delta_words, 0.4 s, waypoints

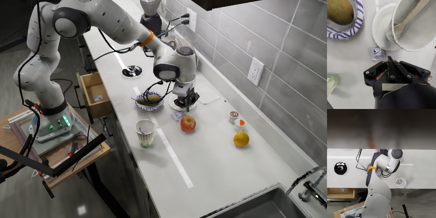R 118 829 880, 10 99 6, 93 -11 34, 0. Camera 876, 0 68 73, 100 0 0

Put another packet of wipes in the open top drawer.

R left 1 near 1 tipaway 0 close 1
